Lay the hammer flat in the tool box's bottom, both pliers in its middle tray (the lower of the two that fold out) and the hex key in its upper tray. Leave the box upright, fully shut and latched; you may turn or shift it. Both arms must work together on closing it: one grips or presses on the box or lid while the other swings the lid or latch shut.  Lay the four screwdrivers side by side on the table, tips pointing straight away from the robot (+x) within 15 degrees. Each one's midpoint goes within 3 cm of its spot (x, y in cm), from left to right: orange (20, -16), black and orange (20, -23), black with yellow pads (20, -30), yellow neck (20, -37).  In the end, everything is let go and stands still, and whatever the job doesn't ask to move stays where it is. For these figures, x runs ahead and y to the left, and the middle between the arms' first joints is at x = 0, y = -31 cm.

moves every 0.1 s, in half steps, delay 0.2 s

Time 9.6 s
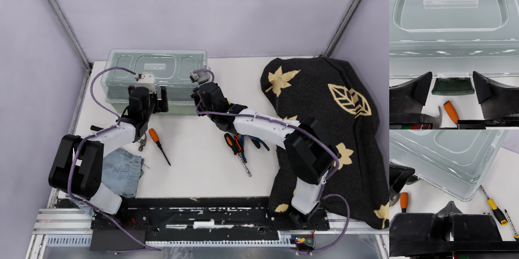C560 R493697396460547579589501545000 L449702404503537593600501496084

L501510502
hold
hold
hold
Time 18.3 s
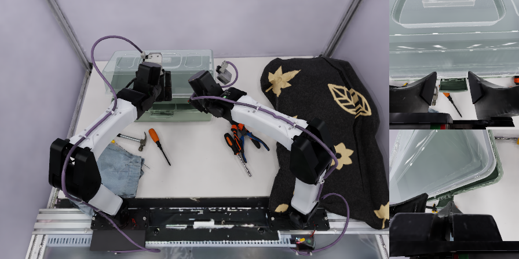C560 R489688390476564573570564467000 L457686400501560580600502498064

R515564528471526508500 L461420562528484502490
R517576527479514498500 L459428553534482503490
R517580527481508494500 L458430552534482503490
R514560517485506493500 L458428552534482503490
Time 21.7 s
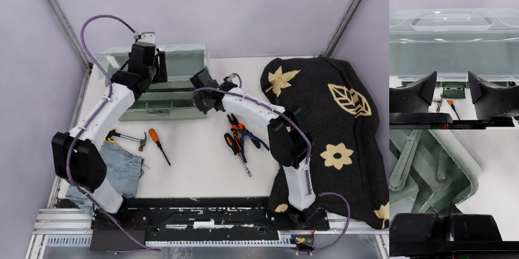C560 R493709400485578560553558438000 L453673410494553585600503505064

R493552500 L505490518
R495560496498494497500 L506476540
R497554492497494495500 L505464563
R498544490495494493500 L509462582
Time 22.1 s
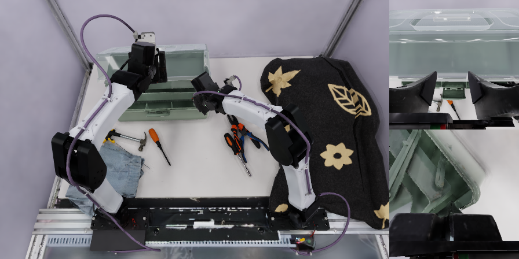C560 R492712402484576563551561439000 L453672410494553584600503505064

R501540494494492492500 L511476592
R503538500491492491500 L512486594498506501490
R502538499491492491500 L512488604507506500490
R502536496491492491500 L514492610516506498490
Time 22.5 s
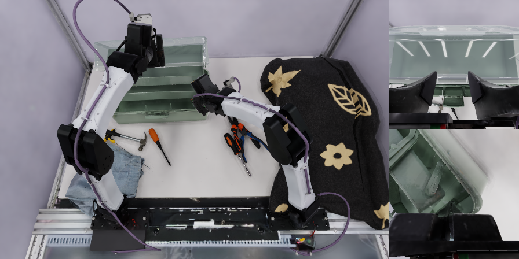C560 R492714404483575564549563440000 L452662419493552585600503507064

R502534489491492491500 L514502610522508499490
R500532486491492491500 L513510613527508500490
R500532486491492491500 L513516613530508501490
R500532486491492491500 L515522612531508503490
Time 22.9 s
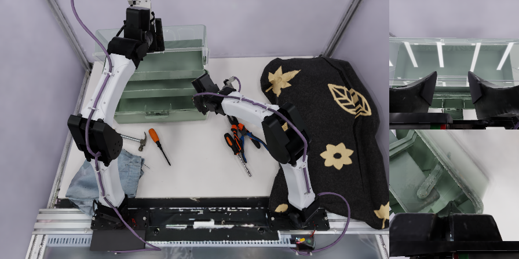C560 R492715405483574565549563440000 L451655431493546589600502507064

R500532486491492491500 L516520592525508504490
R500500500500500500500 L500500500500500500460
R500500500 L500500500500500500476
L507532495488502501482
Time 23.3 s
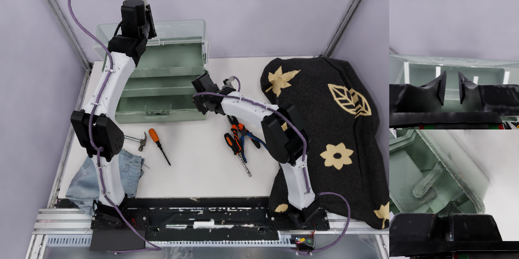C560 R492715406483574565550563441000 L448645442490524596599497511021

L516548506487508502500
L524578513479510505500
L529602516473514507500
L532606517471514508500
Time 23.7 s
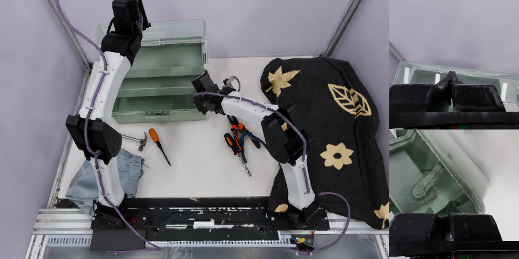C560 R492715406483574565550563441000 L445634440485515598598493516000

L533606516471514508500
L530604515471514508500
L528600515473512507500
L522588514476510507500
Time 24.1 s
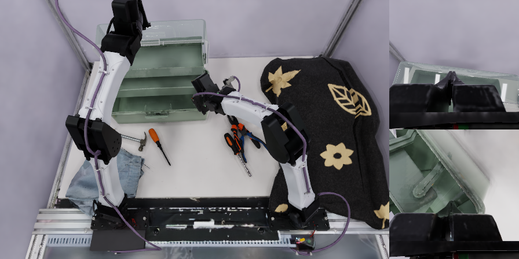C560 R492715406483574565550563441000 L445635440486516598599493516000

L513562508482506505500
L506524501492502503500
L500492497
L498478497506498501500
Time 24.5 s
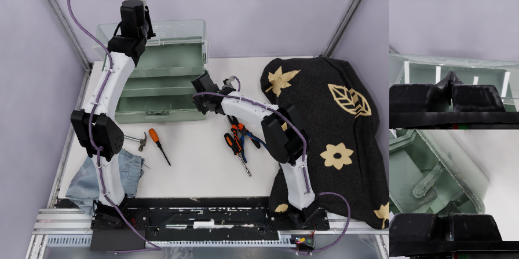C560 R492715406483574565550563441000 L447648442489528595599497512000

L498478497507498500500
L498478497507498500500
R502508496498498497500 L505476465501502502500
R501514492497498495500 L510474431498508504500
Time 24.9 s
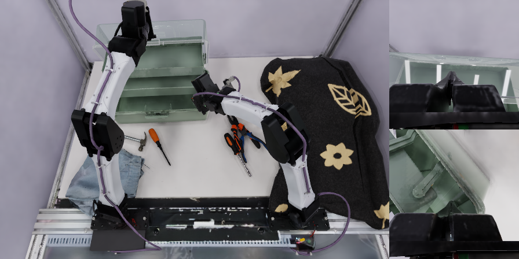C560 R492715406483574565550563441000 L447650442489529595599498511000

R504522488493496493500 L515476404495512506500
R503530483491496491500 L518468387495514506500
R503530483491496491500 L521482390493516505514
R504526485491496491500 L526512398491518504508
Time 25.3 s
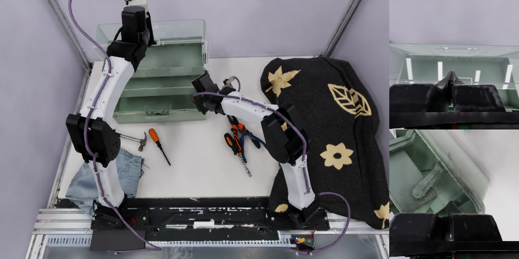C560 R492715406483574565549563441000 L449650434491533594600502508000

R503526483491496491500 L532556409487522502517
R503526483491496491500 L539582416485524503508
R505524482493494493500 L543586428488526501520
R505524482493494493500 L545572439496526498513
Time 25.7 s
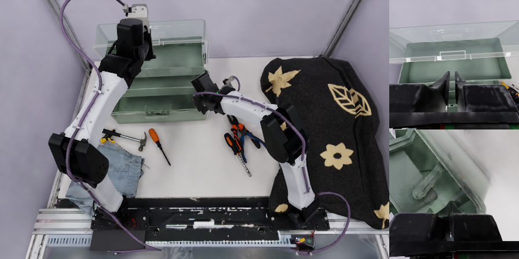C560 R492715406483575564550563440000 L452652417499537593600504500013

R505524482493494493500 L540562467504520495509
R505524482493496493500 L535560487507514493500
R505524482493496493500 L532566511508508494500
R506524484493496493500 L532576524508504494500
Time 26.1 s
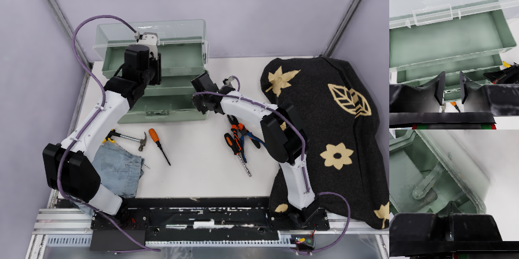C560 R491715406483575564550563440000 L456669406508546589599505489029

R506524484493496493500 L527560535508502494500
R506524484493496493500 L524548544508502494500
R505524482493496493500 L519512555511500495500
R505524482493496493500 L515480560513500494500
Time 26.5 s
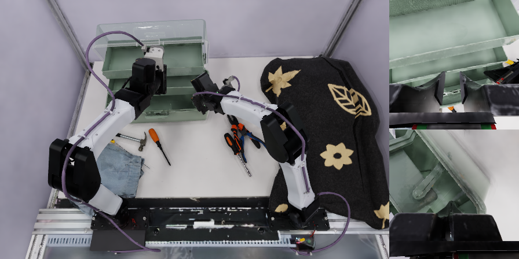C560 R491715406483575564550563440000 L459681407510545589599505486029

R505524482493496493500 L511470561513500494500
R506524484493496493500 L510460564513502494500
R506524484493496493500 L508466560511502495500
R506524484493496493500 L503476559507500495500
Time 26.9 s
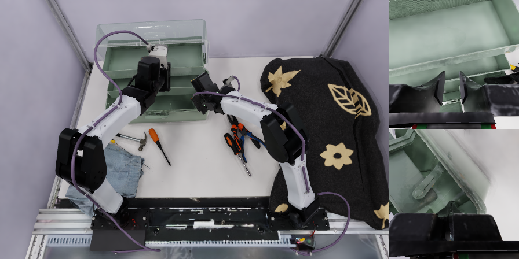C560 R491715406483575564550563440000 L462682414511543589599504486029

R505524482493496493500 L500482559
R505524482493496493500 L499480564505500497500
R505524482493496493500 L496484564506498498500
R505524482493496493500 L495490562
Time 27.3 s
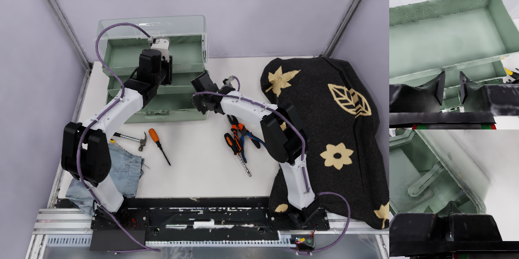C560 R491715406483575564550563440000 L464680419512543590599503485029

R505524482493496493500 L493502556502498499500
R505524482493496493500 L494510553497500500500
R506524484493496493500 L493506539
R505524482493496493500 L494504526
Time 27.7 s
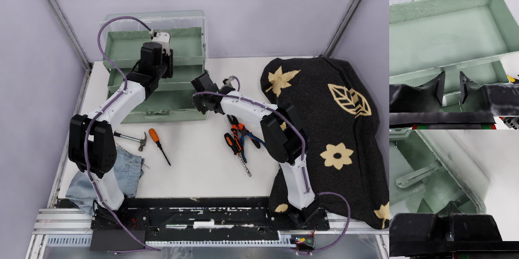C560 R491715406483575564550563440000 L464680427512542590599503485029

R505524482493496493500 L493496522
R506524484493496493500 L492494523506498498500
R506524484493496493500 L492492523506498498500
R505524482493496493500 L492492523506498498500
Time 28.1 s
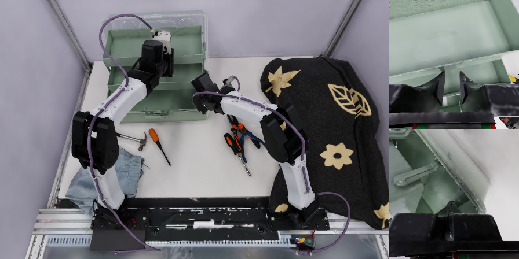C560 R491715406483575564550563440000 L464682428513545589599503484029

R505524482493496493500 L492492523506498498500
R505524482493496493500 L492492523506498498500
R505524482493496493500 L492490523508496497500
R505524482493496493500 L492486523509496499500
R505524482493496493500 L492484520510496498500
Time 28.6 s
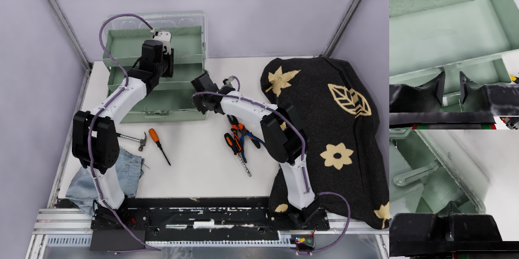C560 R491715406483575564550563440000 L464683428513546588599503483029

R506524484493496493500 L493484522510496498500
R506524484493496493500 L493484522510496498500
R502492486494496492500 L465464495512496496500
R501460487495496493500 L435446470517496496500
R502426482495496493500 L408442442515496497500
R501392480500498497500 L392438417512496499500
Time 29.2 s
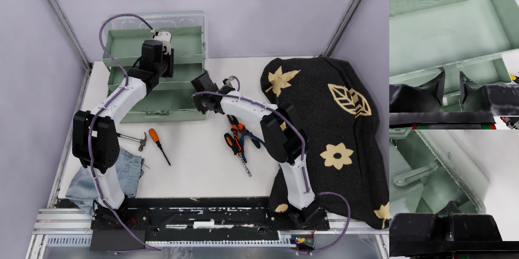C560 R492715406484575564550562440000 L463683428514546588598503483029

R494374475510492500514 L409436402509502499500
R488356476517486503505 L427450397506508498500
R476358470536458499507 L428478394497510500500
R466362458550430492500 L421500394488512501500
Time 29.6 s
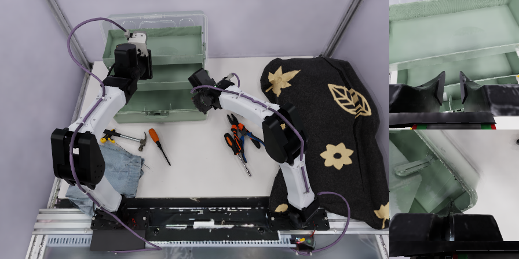C560 R493712401489582557556552436004 L444673419509539591599503489029

R460374450561406486511 L411518391481518504505
R454386449566392483508 L407532385473522504505
R448390458572386484512 L405546379468528503507
R447392459573382483507 L409554374463532504500
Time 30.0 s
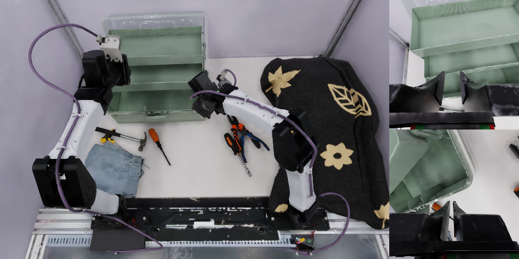C560 R493707390481580557580546461010 L426667407508537593599505490032

R439390462574384487511 L414562375461538500506
R433388464572386488507 L420562376459540497500
R414398475568396496506 L425546379463542496506
R400412483563406500500 L430538383467544494505
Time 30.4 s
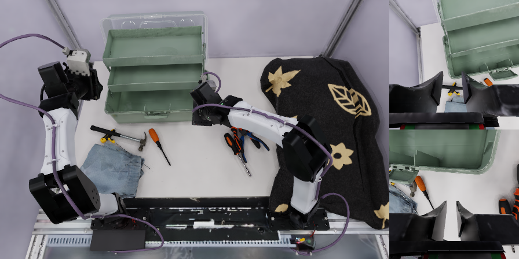C560 R491707379464577553593532518023 L402671392510548587599508485038

R377420496557422509500 L478536410473538490500
R358426507552434515500 L524532437480532485500
R342430518547444521500 L561522462486528483500
R336422525544448525500 L566510476491522484500
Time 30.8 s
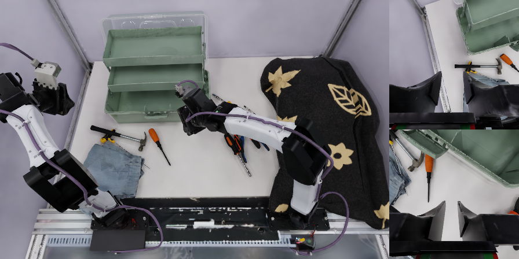C560 R481707372450574544577515562027 L382674379514559579597509476043

R340420520540450526500 L555506481494516485500
R345422516536452523500 L550506484494512485500
R347424512536452523500 L543506484494508485500
R351430507534452520500 L531504485495504489500
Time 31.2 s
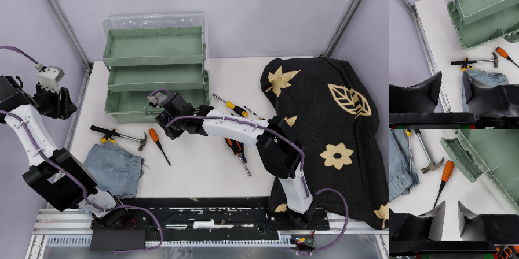C560 R462711371441572537559506581027 L385676377521561577595507469043

R363438506531456520500 L518504487495502493500
R374442508528460522500 L510502490
R397454514523472525500 L505502494
R413460522521482529500
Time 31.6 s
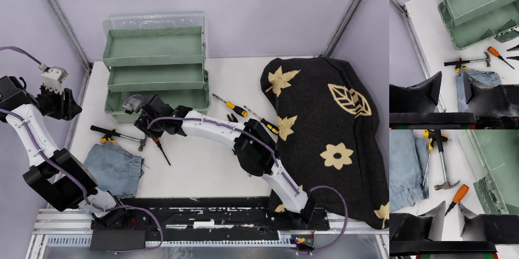C560 R443713371435570529540498592027 L389676376527561575594502465043

R428474523517490527500
R432478526514494527500 L498504501
R434450524515494531500 L498506501
R437422522517496535500 L498506501
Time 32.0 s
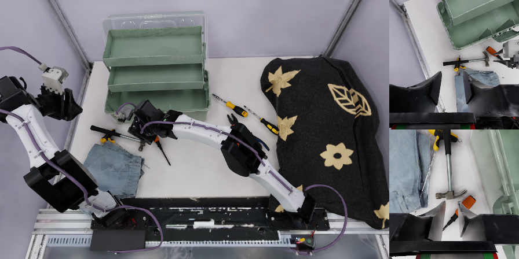C560 R437724371435572525532496595027 L390675375527561575594501465043

R440396523516496537500 L497506500
R440384523518496539500 L496502501
R440384523518496539500 L497500502
R442388521516496537500 L497498502
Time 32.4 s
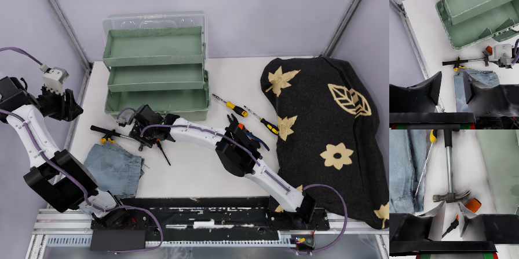C560 R436730371437574524531496595027 L390676375527561574594501465043

R446394521518498536500 L497498502
R455408517515498531500 L496500501
R468426513512498524500 L496498501
R480438509508500519500 L497500502
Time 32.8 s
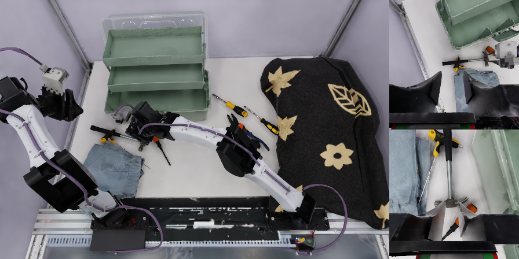C560 R432725372431568525530496595027 L390676375527561574594501465043

R486448508508500514500 L497500502
R492464506506500508500 L497500502
R498488504 L496500501
R503514500
